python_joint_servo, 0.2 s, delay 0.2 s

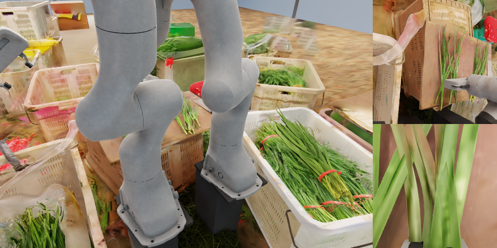R joints 28 20 0 -152 -3 172 73, 358 46 29, 0 0 -100, 5 -100 0, 17. L joints 3 -8 40 -125 -22 96 88, 366 393 344, 5 -57 -82, 8 -82 57, 78. Camera -476 284 603, 72 -42 -55, -50 -86 0
right.servo_j([0.484, 0.345, 0.008, -2.652, -0.055, 2.993, 1.278])
right.gripper.move(0.017)
left.servo_j([0.047, -0.146, 0.705, -2.173, -0.381, 1.667, 1.541])
left.gripper.move(0.078)

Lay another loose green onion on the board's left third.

right.servo_j([0.489, 0.393, 0.003, -2.634, -0.055, 3.024, 1.281])
right.gripper.move(0.015)
